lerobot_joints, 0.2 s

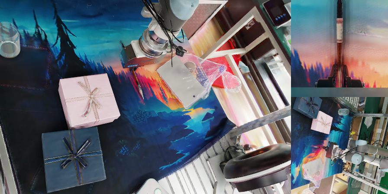R joints -4 -88 117 -119 -89 -181, 462 68 18, 0 -1 -100, 4 100 -1, 8. Camera 798 -377 761, -24 50 -83, 38 84 39
{"j1.pos": -4.2, "j2.pos": -87.6, "j3.pos": 116.5, "j4.pos": -118.8, "j5.pos": -89.3, "j6.pos": -181.0, "grip.pos": 7}

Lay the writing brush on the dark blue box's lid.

{"j1.pos": -4.2, "j2.pos": -87.8, "j3.pos": 116.2, "j4.pos": -118.3, "j5.pos": -89.3, "j6.pos": -181.1, "grip.pos": 0}
